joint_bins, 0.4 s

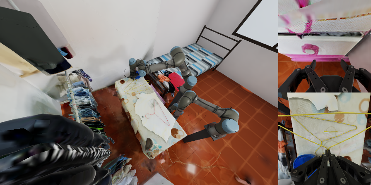R joints -104 -128 -69 -73 88 -113, 682 -606 767, 0 0 -100, 99 15 0, 5. L joints -149 -189 -88 23 131 -64, 308 -148 200, 69 13 -71, 18 -98 0, 88. Camera 878 236 1715, -18 -53 -83, -95 30 1

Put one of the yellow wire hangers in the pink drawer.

126 140 105 137 128 149 1 128 128 128 128 128 128 255
